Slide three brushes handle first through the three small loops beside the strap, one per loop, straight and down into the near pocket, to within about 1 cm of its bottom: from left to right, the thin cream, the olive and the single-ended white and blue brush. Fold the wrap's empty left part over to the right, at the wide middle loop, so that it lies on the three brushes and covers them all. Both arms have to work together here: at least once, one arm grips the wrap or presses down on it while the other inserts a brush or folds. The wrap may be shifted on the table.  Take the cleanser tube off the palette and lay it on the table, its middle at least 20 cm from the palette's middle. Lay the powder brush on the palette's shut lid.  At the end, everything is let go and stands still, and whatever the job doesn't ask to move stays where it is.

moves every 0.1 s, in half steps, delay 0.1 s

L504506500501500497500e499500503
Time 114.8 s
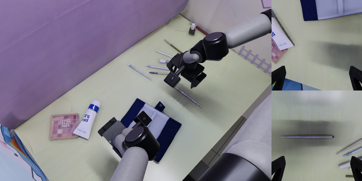C560 R548689370499600500428499570089e624602373 L486688308479595523567531433089e489595227

R505502496 L516524502500502489500e497502508
R505502496 L530546500499504478500e494504516
R503502497 L539558505502506469500e493504523
R503502497 L543562507504504463500e491504528
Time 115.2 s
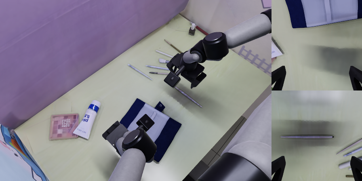C560 R548689370499600500428499570089e624602373 L492695307491597522569522431089e489596229

R503502497 L539560509507498462500e489504533
R503500497 L534552513510494463500e490504537
L521540517513490466500e491502539
L501528526517486473500e493500538
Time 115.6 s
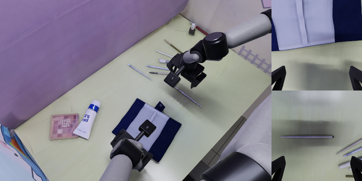C560 R548689370499600500428499570089e624602373 L501707307518595526574504433089e487597235

L483518527517484479500e494498536
L475508528516486486500e496498530
L472500525514488492500e497496523
L477496521509492496500e498496516
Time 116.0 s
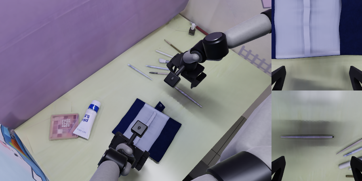C560 R548689370499600500428499570089e624602373 L500712310529588537581498441089e486597241

L484496514504496500500e499498507
L492496508
L494496507
L493496505
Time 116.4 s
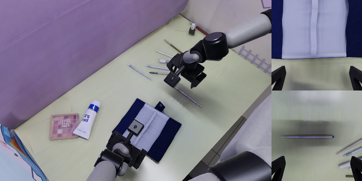C560 R548689370499600500428499570089e624602373 L498712312529587540582498443089e486597243

L493496505
L495496504
L495496504
L497498503
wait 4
R489502509503484501460 L500508504500500500460
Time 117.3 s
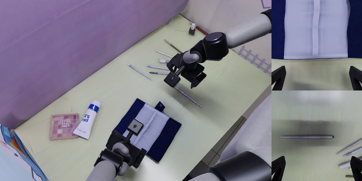C560 R548689370499600500428499570089e624602373 L498711312529587540582499443089e486597243

R478502519507468501460 L504516509500500500460
R471506533511462500460 L507520512500500500460
R465510531508460499481 L517524508498500496475
R463516530508460499500e472494506 L511524506499500498491
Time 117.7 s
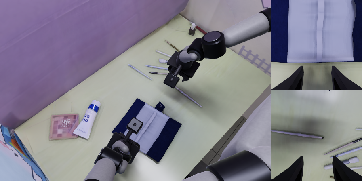C560 R543690373497600505415495553037e623602373 L498713315528587541582500443035e485599245

R465520531508462499500e470498507 L510524507
R459516536512460501500 L511522506
R456518535512460501500 L511520506
R456518535509460500500 L510522507
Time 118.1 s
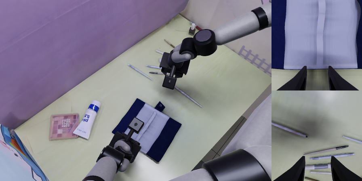C560 R536694379496600509404494527035e617603374 L499716317528586542583500444030e484602247

R455518537509460500500 L510524507
R457520536509462500500 L513524505
R460524533509462500500 L512520503
R457522532509460500500 L508514499
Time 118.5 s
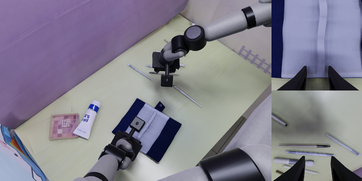C560 R528698386493599514400493500035e612606376 L500720319528586542583500444030e483605249

R453520532508460503500 L505508496
R451520533508462503500 L503506497497500499470
R453522532508462503500 L502506495497502499470
R452522530507460501500 L504506494497502499484
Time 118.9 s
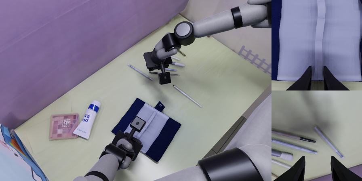C560 R520702393489598518404494472035e605610377 L500720319528586542583500444013e483606250

R452522530507460501500 L506506493497502499490
R452520530508460503500 L507506495497500499490
R453522527508460503500 L505506496497500499490
R457524526507460501500 L504504494
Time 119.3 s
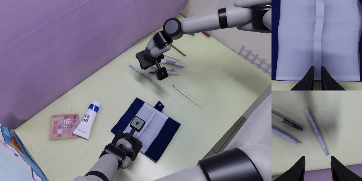C560 R511706400483597520416496446035e595615377 L500720319528586542583500444010e483606250

R458524523507460501500 L504504494
R459524520504472500500 L504504494
R465524515503484501500 L504504494
R469524509501488502500 L504504494
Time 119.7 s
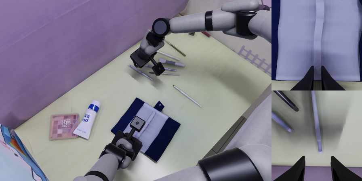C560 R504710406478595521430500429035e586619376 L500720319528586542583500444010e483606250

R478522505498490501500 L502502495
R484516507498492501500 L502502495
R485512505500494500500 L502502495
R488510503500494500500 L502502495
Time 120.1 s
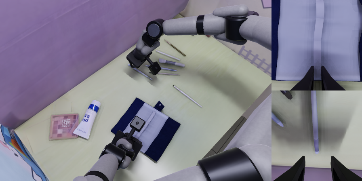C560 R500714409477595520435500424035e579623374 L500720319528586542583500444010e483606250

R489510500 L502502495
R493508503498496501500 L503502497
R493508503 L503502497
R493510503500496500500 L503502497
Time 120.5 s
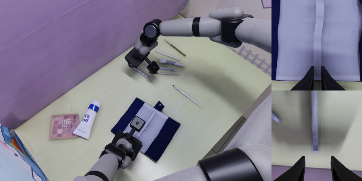C560 R498715410476595520437500422035e576624373 L500720319528586542583500444010e483606250

R494508501 L500502496
R498504496 L500502496
L502502495
L502502495
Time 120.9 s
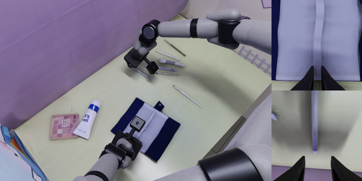C560 R497716410476595520438500421035e574625372 L500720319528586542583500444010e483606250

L502502495
L502502495
L503502497
L503502497
L503502497
L503502497
L502502495
R495510509500502500491 L503502497
R493518514499502498491 L503502497
R495522513499502498494 L503502497
R491520500 L503502497
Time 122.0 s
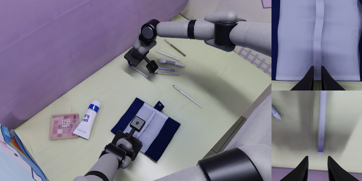C560 R497718413476595520437501422026e571626370 L500720319528586542583500444010e483606250

R490516498 L503502497
R493514499 L503502497
R496512500 L503502497
R495510498 L503502497
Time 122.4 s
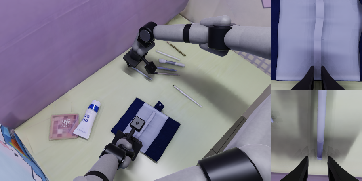C560 R496721413476595519437500422026e566628368 L500720319528586542583500444010e483606250

R497510499 L503502497
R497510499 L503502497
R497512499 L503502497
R499508498 L503502497
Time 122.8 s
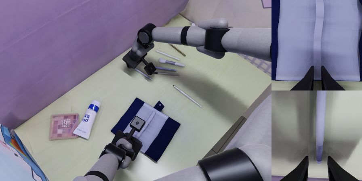C560 R496723414476595519437500422026e564629367 L500720319528586542583500444010e483606250

R498504496 L503502497
L503502497
L503502497
L503502497
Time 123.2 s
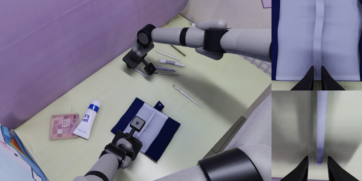C560 R496723414476595519437500422026e563629366 L500720319528586542583500444010e483606250

L503502497
L503502497
L503502497
R499500498500500500474 L503502497
R499500498500500500474 L503502497
R500500500500500500487 L503502497
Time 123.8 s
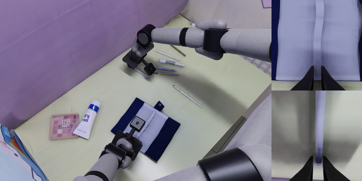C560 R495723413476595519437500422010e563629366 L500720319528586542583500444010e483606250

R501500502502500499494 L501502497
R502500499502500499494
R502500504500500500494 L503502497
L503502497
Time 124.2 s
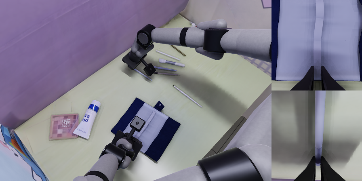C560 R495723413476595519437499422007e563629366 L500720319528586542583500444010e483606250

L501502497
R500502496 L503502497
L503502497
hold
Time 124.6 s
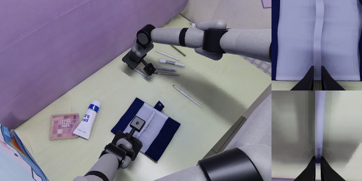C560 R495723413476595519437499422007e563629366 L500720319528586542583500444010e483606250

L503502497
L501502497
L501502497
L503502497
L503502497
R499480498
R499460498 L501502497
R497432484504500500494 L501502497
R495412469507500501494 L503502497
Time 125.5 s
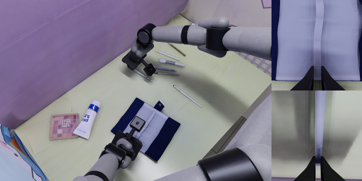C560 R495720410475596516438497422007e567627368 L500720319529586542583500444010e483606250

R494432452507498506494 L503502497
R495460454510498507494 L503502497
R503486457508498503494
R500494450508498503494 L501502497
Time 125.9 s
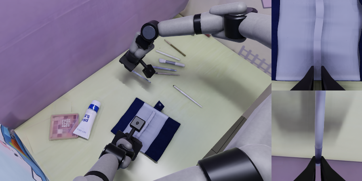C560 R492709399471594519440498420007e578619374 L500720319529586542583500444010e483606250

R493488444507498506494
R492488438507496506494 L501502497
R491492440506498504494 L503502497
R493498440 L503502497
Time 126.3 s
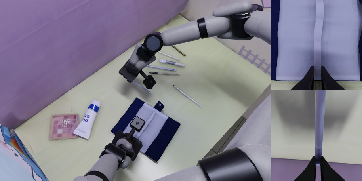C560 R490708386467592521443498418007e582619375 L500720319529586542583500444010e483606250

R492502438503500503494 L503502497
R491522454
R494540472
R500540489
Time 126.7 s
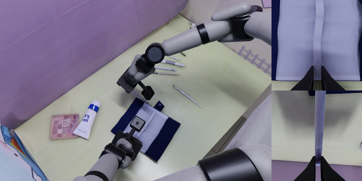C560 R488709375464591522444498417007e582620374 L500720319529586542583500444010e483606250

R500534491
R496528495 L501502497
R498528496
R499526494 L503502497
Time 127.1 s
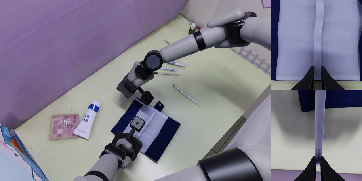C560 R488715374465591523443499418007e580624373 L500720319529586542583500444010e483606250

R498520496 L503502497
R499516498
R499510498 L503502497
R503508497
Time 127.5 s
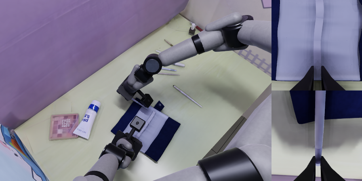C560 R488719373466591523443500418007e579627372 L500720319529586542583500444010e483606250

R505506496
R508508494
R510512493 L501502497
R508510494
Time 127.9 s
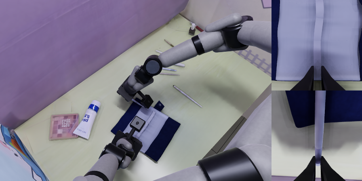C560 R488720373465591523443499418007e579627372 L500720319529586542583500444010e483606250

R508508499
R507506497 L503502497
R508508499 L503502497
R506506499
R506506499
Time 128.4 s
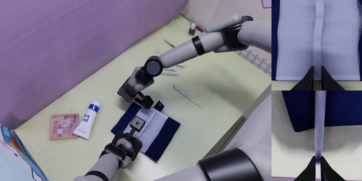C560 R488720372465591523443499418007e579627372 L500720319529586542583500444010e483606250

R504506500
R504504500
R504504498
hold
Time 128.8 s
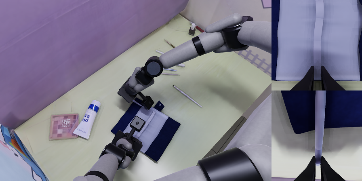C560 R489721372465591523443499418007e579627372 L500720319529586542583500444010e483606250

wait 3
R502500499
R507502501
R511504500
R510502498
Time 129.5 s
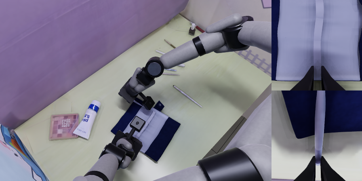C560 R490721372466591523443500418007e580627372 L500720319529586542583500444010e483606250

R508500494 L501502497
R508498492
R508496492 L501502497
R507496497
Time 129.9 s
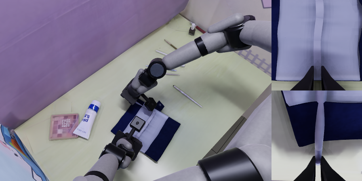C560 R492722370465591523444499417007e582627373 L500720319529586542583500444010e483606250

R507496497 L503502497
R507496497 L503502497
R507496497
R508496499
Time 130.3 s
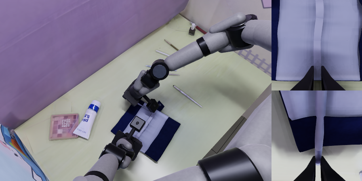C560 R494722369465591522444499417007e583627373 L500720319529586542583500444010e483606250

R508496499
R505494498
R503494501
R499494503
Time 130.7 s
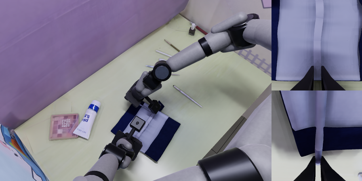C560 R495722367465591522444499417007e584627374 L500720319529586542583500444010e483606250

R498494505
R495494504
R495494504
R495494502
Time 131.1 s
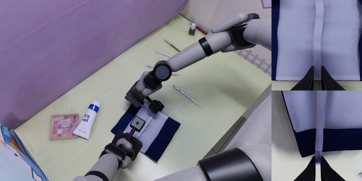C560 R496722368466591522443499418007e585627374 L500720319529586542583500444010e483606250

R496496502
R496498502
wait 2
R507498495
R513496490
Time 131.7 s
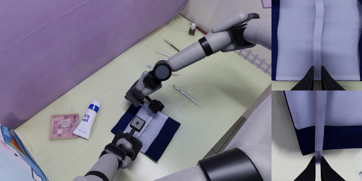C560 R496721368465591523443499418007e585626374 L500720319529586542583500444010e483606250

R527498477
R543504474
R552506469
R550504469
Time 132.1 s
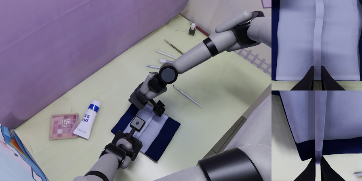C560 R501721363465591523443499418007e588625374 L500720319529586542583500444010e483606250

R545502474
R540502476
R531500480
R524500485
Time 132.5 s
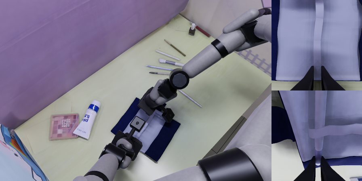C560 R509721358466591523443499418007e594624375 L500720319529586542583500444010e483606250

R519502487
R518502490
R516502491
R514502492
